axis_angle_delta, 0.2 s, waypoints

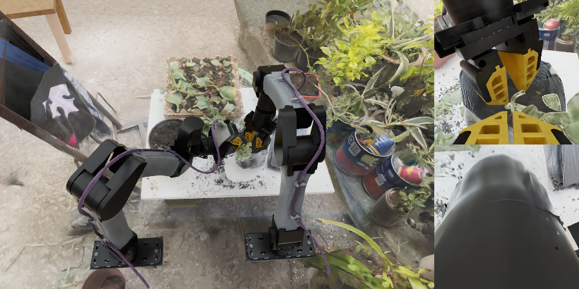R 315 -179 101, -34 16 -93, -61 -79 9, 19. L 301 -121 132, 26 -92 -29, -96 -27 0, 0. Camera -106 -27 850, 49 -3 -87, -5 -100 1

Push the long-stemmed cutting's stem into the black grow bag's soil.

right position: 1.2 -0.6 5.5; rotation: -0.57 -0.82 0.01 12.8; gripper: 2.8
left position: -0.2 0.2 -0.2; rotation: 0.58 0.78 0.23 1.5
